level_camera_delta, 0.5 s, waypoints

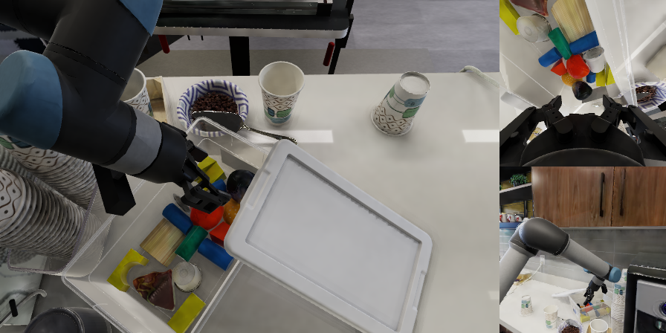R -65 468 221, 47 87 14, -46 11 88, 85. Camera 579, -1 89 45, 100 1 0

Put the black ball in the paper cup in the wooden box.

R540562513501500497501
